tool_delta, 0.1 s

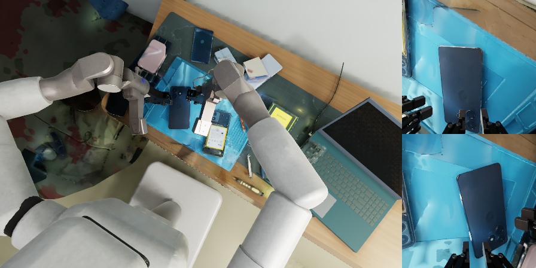R -30 840 286, -39 91 10, -89 -41 22, 19. L -124 841 278, 41 91 -1, -91 41 2, 21. Camera 892, 0 98 19, 100 0 0

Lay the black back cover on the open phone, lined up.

R500500503500500500499 L499501503500500500499
